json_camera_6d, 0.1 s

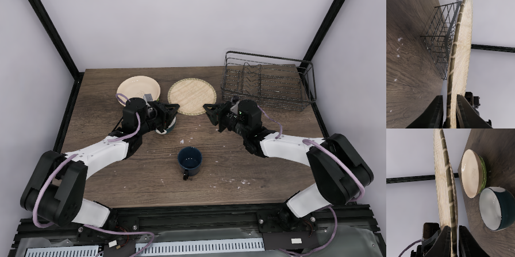R 49 -75 846, -72 -45 53, 13 66 74, 6. L -61 -72 838, 68 -43 59, 19 -68 -71, 10. Camera 860, 1 -54 -84
{"right": {"position": [0.049, -0.075, 0.846], "rotation": [0.680, -0.599, 0.422, 0.129, 0.665, 0.736], "gripper": 0.006}, "left": {"position": [-0.061, -0.072, 0.838], "rotation": [-0.704, -0.600, 0.380, 0.194, -0.677, -0.710], "gripper": 0.010}}

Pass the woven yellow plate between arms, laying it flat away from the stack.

{"right": {"position": [0.049, -0.075, 0.846], "rotation": [0.680, -0.599, 0.423, 0.129, 0.665, 0.735], "gripper": 0.000}, "left": {"position": [-0.061, -0.072, 0.838], "rotation": [-0.704, -0.599, 0.380, 0.194, -0.678, -0.709], "gripper": 0.040}}
